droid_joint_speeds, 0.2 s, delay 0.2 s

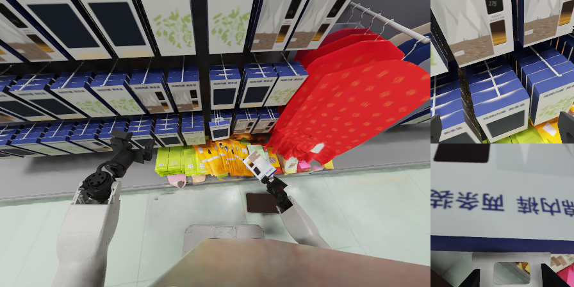R joints 23 -23 10 93 32 -21 3, 431 -308 232, 77 -8 -63, 48 -58 66, 41. L joints -28 24 21 -135 19 33 14, 463 344 656, 95 -17 -25, -21 -96 -17, 89. Torso joints -514. Base. Camera 158 57 1099, 53 0 -85, 0 -100 0

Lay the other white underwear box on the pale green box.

[-0.28, 0.34, -0.20, -0.50, -0.39, 0.26, -0.12, 0.89, 0.00, 0.00, 0.00, 0.00, 0.00, 0.00, 0.00, 0.01, 0.000, 0.000, 0.000, 0.00]
